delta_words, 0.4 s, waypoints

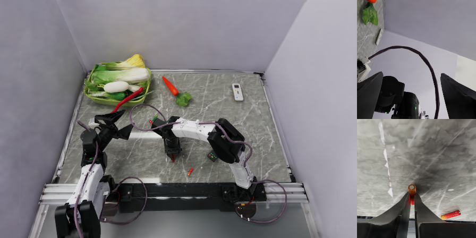R -6 940 359, 0 100 0, 99 0 15, 9. L -214 745 458, 41 7 91, -27 -94 20, 89. Camera 953, 2 85 52, 100 -2 0

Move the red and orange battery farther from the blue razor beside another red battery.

R left 14 up 44 away 31 cw 8 tipleft 1 close 9 L right 0 tipaway 0 close 1
